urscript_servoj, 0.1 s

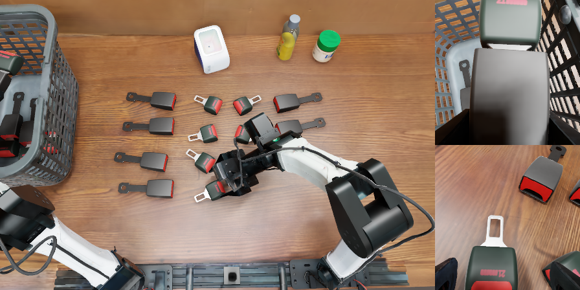R joints 27 106 56 -29 -52 -84, 237 23 65, -23 76 -60, 92 38 12, 68. L joints 44 123 147 -89 29 53, 387 509 304, 60 -10 -80, -26 -96 -8, 50. Camera 35 46 888, 35 -3 -94, -4 -100 1
servoj([0.4726, 1.8420, 0.9841, -0.5087, -0.9118, -1.4596]) # right
rq_move(79) # right
servoj([0.7750, 2.1490, 2.5598, -1.5526, 0.5059, 0.9274]) # left
rq_move(125) # left

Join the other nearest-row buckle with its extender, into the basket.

servoj([0.7845, 2.1487, 2.4935, -1.4257, 0.4358, 0.8692]) # left
rq_move(177) # left
